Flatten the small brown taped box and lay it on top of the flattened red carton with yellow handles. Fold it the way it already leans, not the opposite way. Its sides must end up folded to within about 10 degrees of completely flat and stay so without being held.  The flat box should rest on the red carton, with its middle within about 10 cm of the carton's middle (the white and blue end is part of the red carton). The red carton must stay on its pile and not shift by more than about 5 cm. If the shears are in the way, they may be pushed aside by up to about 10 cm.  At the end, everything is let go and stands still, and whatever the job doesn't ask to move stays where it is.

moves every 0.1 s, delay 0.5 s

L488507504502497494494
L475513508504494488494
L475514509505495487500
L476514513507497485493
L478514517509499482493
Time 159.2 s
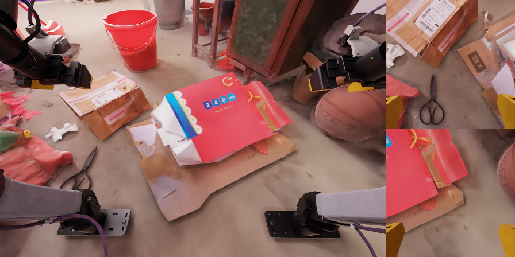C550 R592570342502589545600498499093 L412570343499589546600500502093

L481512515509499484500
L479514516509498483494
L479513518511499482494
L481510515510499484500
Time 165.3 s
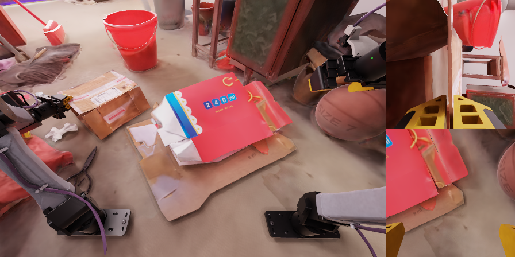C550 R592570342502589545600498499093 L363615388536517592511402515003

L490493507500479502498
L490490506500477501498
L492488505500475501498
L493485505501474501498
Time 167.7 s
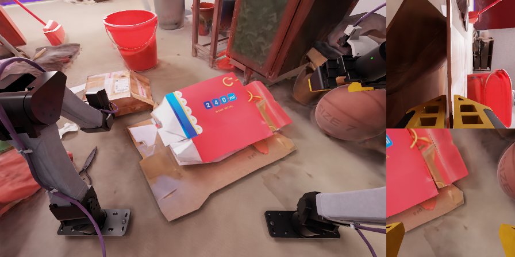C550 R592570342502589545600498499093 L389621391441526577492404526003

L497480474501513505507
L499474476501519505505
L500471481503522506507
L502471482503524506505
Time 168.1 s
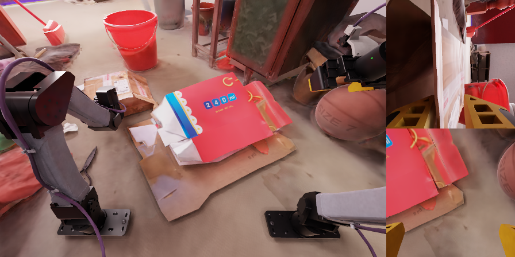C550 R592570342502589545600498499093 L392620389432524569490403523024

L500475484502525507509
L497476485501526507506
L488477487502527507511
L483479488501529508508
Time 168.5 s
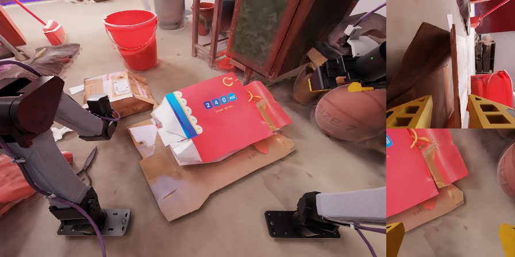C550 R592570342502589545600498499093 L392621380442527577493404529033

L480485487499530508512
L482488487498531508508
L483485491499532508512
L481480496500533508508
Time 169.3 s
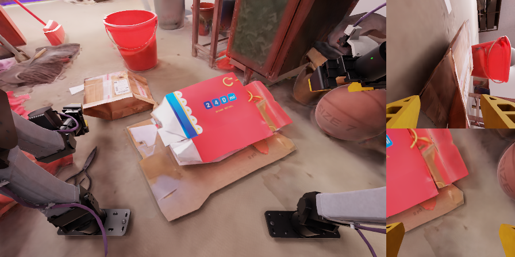C550 R592570342502589545600498499093 L380619367481530593508406532059

L491500517497523504505
L494500513497518503508
L495500509497513502508
L493499509498510502505
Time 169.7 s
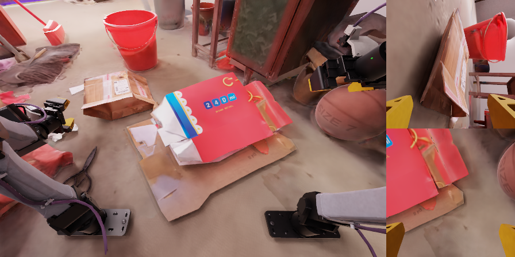C550 R592570342502589545600498499093 L370615368507530595522406528074

L493499507498508502500
L494498506499507502500
L494496506499506502500
L494495506499506502500
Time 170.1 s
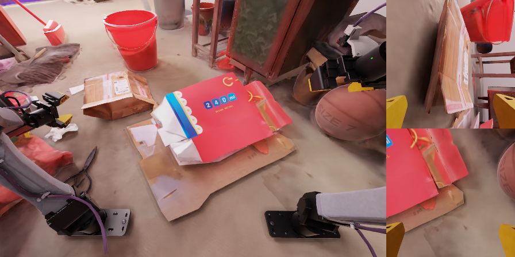C550 R592570342502589545600498499093 L366615375527532591530408524086

L494495506499505502500
L495495506499505502500
L497496504499504501500
L498496501500503501500
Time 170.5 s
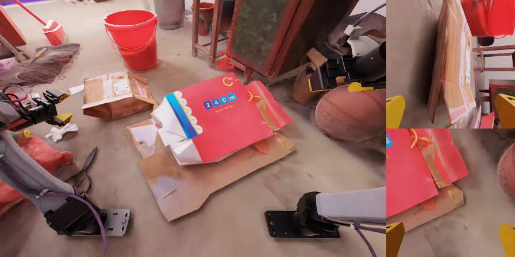C550 R592570342502589545600498499093 L364617378534534588533408523088

L499495500
L498494499
L498494500
L497494500
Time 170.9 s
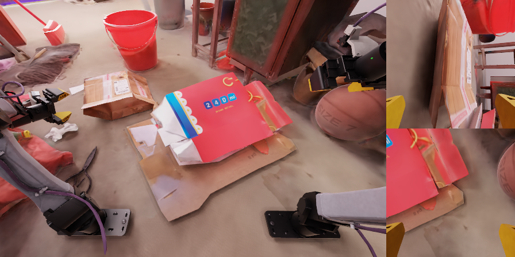C550 R592570342502589545600498499093 L362617381537535586534409522088

L498495501
L499496500
hold
hold
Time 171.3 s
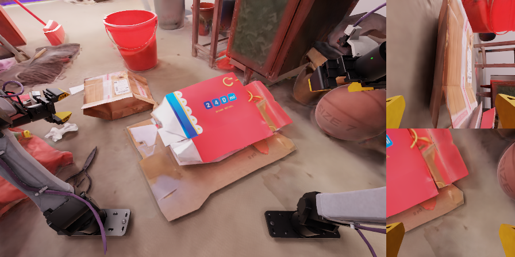C550 R592570342502589545600498499093 L363617381538535585534409522088

hold
hold
hold
L503508512500503501483
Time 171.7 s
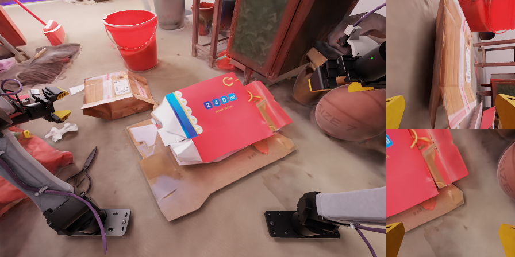C550 R592570342502589545600498499093 L362616381539535585536409521088

L508516523500506501483
L509520525499506501491
L518523529498506500489
L520521531499505501489
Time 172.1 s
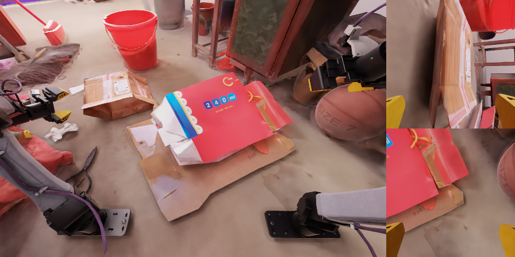C550 R592570342502589545600498499093 L363616381539535585536409521088

L513514525500502502494
L512513528500500502492
L510513531500497502492
L508507528502497499480
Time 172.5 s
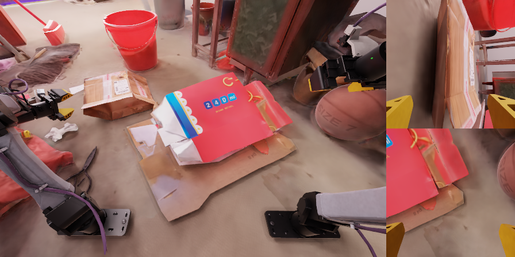C550 R592570342502589545600498499093 L363620387543536583537409520070

L508502520503497494484
L502493512504496492478
L499488506504496491486
L498489501503498492479
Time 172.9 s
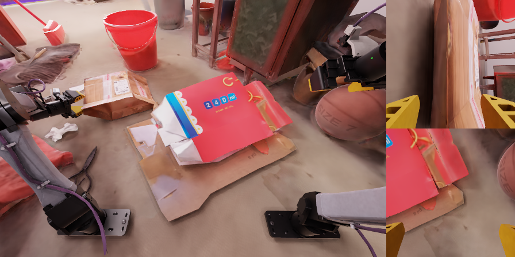C550 R592570342502589545600498499093 L370625394548536580538409518056

L497490498502499493486
L495493496502499495480
L492494495502499497488
L492494496
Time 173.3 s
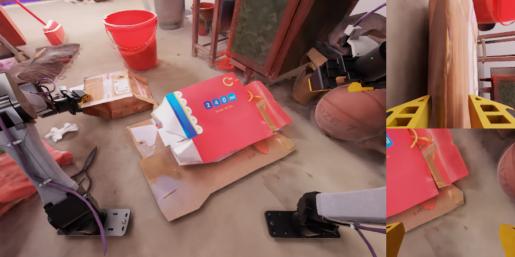C550 R592570342502589545600498499093 L373625400549532581534407516029

L494494497501499499500
L497492498
L498490499
L498478499502499498496
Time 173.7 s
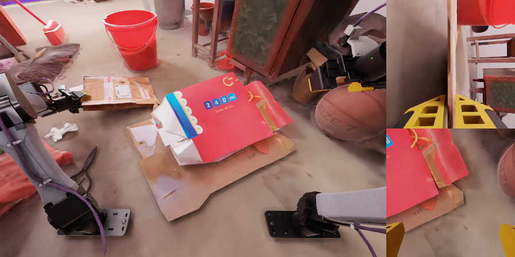C550 R592570342502589545600498499093 L373623401550528582529405515004

L499466499502499496496
L500446500503499494496
L501425501505500493496
L501427501507500496496
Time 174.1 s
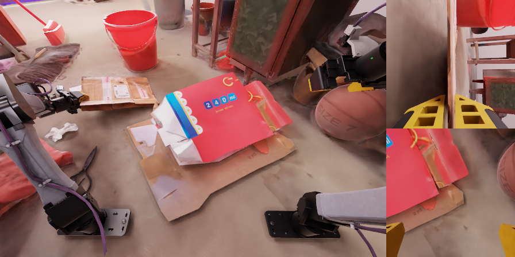C550 R592570342502589545600498499093 L371623400550528582528405515004

L504415501508500496496
L508412501507500495496
L507430500506500495496
L511426501506500495496
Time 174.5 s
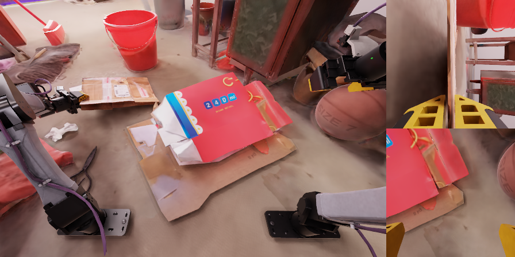C550 R592570342502589545600498499093 L371621400550527582523404518004

L513423500506500494496
L511434501506500496496
L511444500506500499496
L509458499506501501496
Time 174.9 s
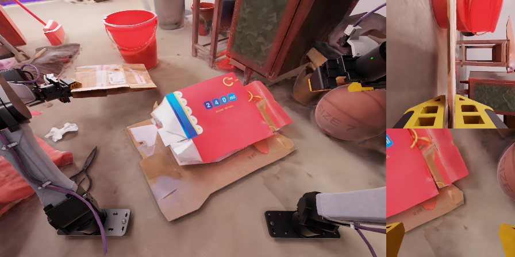C550 R592570342502589545600498499093 L371604401551522583519403514004

L507467499505500501496
L506470499505500502496
L506470498506500502496
L506472498506500503496
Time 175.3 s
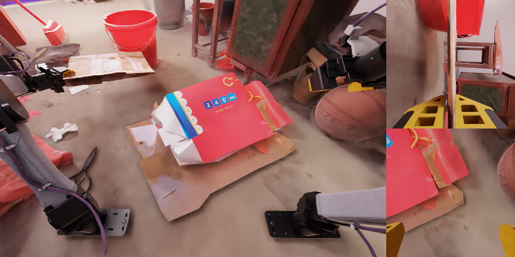C550 R592570342502589545600498499093 L372592402551518584512402513004

L504477499506500503496
L502488500503500502496
hold
L499508501
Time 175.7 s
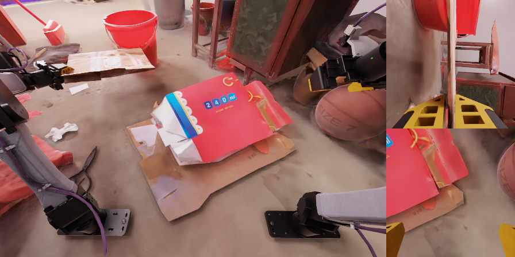C550 R592570342502589545600498499093 L373589402552516584510401513004

L498508501
L498507501
L499507501
L499507501
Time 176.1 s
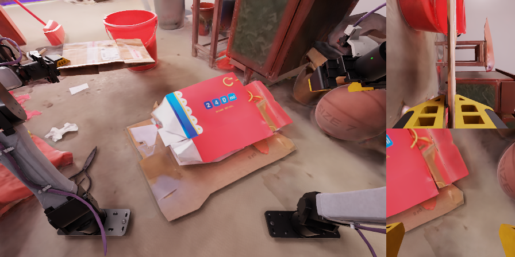C550 R592570342502589545600498499093 L374581402551513585513401507004

L499507501
L499507501
L499507501
L499507501
L512506494499501500496
L526506488
L538504482500502501496
L531490485504502503496
L530475485508501506496
L530473483510501506496
L537480479508501505496
L529482485507501504496
